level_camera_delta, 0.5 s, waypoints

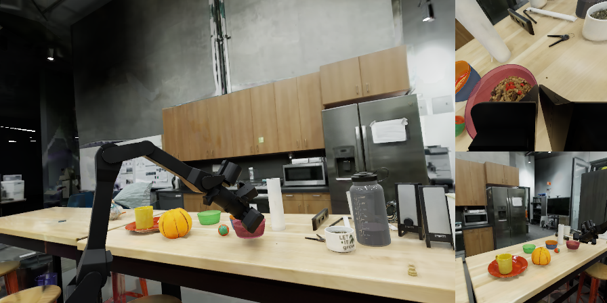R 75 200 799, 64 63 45, 37 26 -89, 0. Camera 285, 0 -5 100, 100 10 0

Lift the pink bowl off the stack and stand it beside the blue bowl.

R499513500499500500499
